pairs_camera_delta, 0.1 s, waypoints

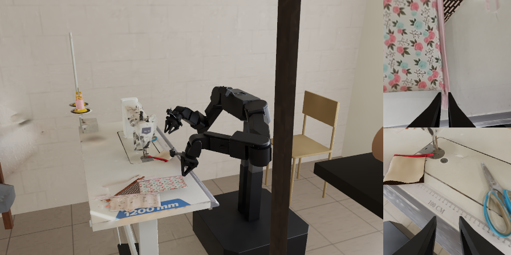R -148 25 2070, -47 77 -43, -82 -20 54, 30. L -36 221 1618, -34 91 25, -21 -33 92, 9. Base. Camera 805, 0 -94 -34

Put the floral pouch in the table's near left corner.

R: rotation rx=+0.1 ry=+0.1 rz=-0.3 | L: position x=+16 y=-4 z=+6 rotation rx=-0.1 ry=+1.5 rz=+1.2 grip=-9 | base forward=+0 left=+0 turn_left=+0.0
